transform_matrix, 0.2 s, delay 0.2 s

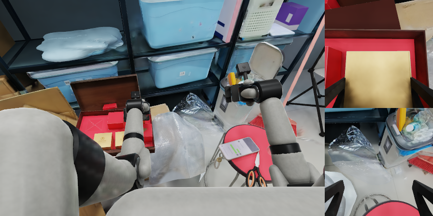R 600 -268 243, 75 -11 -65, 2 -98 19, 89. L 624 196 61, 54 14 -83, 14 -99 -7, 77. Base. Camera 64 58 697, 70 0 -72, 0 -100 -1
right matrix: 0.658 0.018 0.753 0.600 0.156 -0.981 -0.113 -0.268 0.737 0.192 -0.648 0.243; gripper: 0.089
left matrix: 0.827 0.142 0.543 0.624 0.080 -0.987 0.136 0.196 0.556 -0.069 -0.828 0.061; gripper: 0.077
base: 0.000 0.000 0.000

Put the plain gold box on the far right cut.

right matrix: 0.657 0.018 0.753 0.600 0.156 -0.981 -0.113 -0.268 0.737 0.192 -0.648 0.243
left matrix: 0.821 0.140 0.553 0.627 0.077 -0.988 0.136 0.197 0.566 -0.069 -0.822 0.052; gripper: 0.076
